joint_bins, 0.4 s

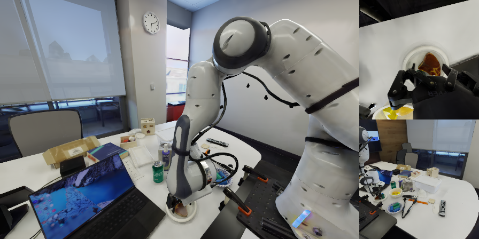R joints 20 49 11 -137 38 188 3, 365 188 15, -3 7 -100, 25 97 6, 88. Camera 87 492 612, 67 -65 -34, -69 -73 3

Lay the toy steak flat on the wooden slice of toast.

131 127 126 129 129 125 129 138
